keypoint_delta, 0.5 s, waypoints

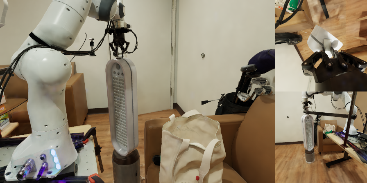R -122 138 1266, -1 100 0, -99 -1 15, 30. Camera 507, -1 29 96, 100 3 0

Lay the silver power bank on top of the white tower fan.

R499498501518500495486500501
